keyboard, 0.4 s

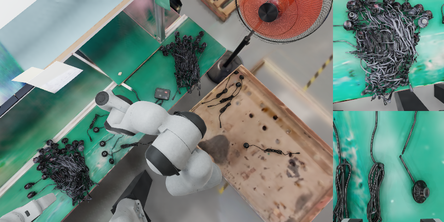R -291 988 175, -1 100 1, -52 -1 86, 47. L -562 793 -309, 0 100 5, 81 -3 59, 78. Camera 1246, 0 99 16, 100 0 0

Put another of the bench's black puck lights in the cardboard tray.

R> d11 w3 e2
